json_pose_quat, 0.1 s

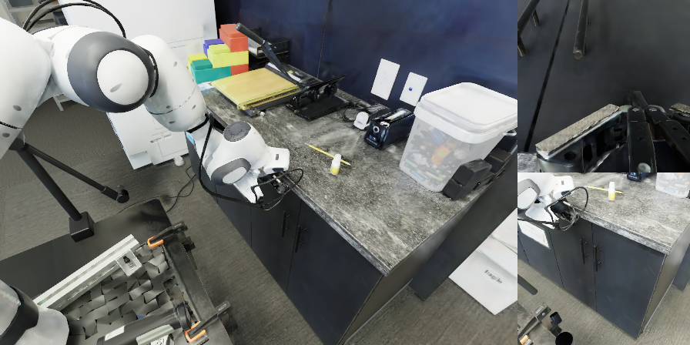R 702 165 304, 46 3 -89, -6 100 0, 0. Camera 291 -361 984, 39 63 -67, 85 -52 0
{"arm": {"position": [0.702, 0.165, 0.304], "rotation": [0.238, -0.029, 0.971, 0.007], "gripper": 0.000}}

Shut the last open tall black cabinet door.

{"arm": {"position": [0.661, 0.162, 0.353], "rotation": [0.217, -0.030, 0.976, 0.008]}}
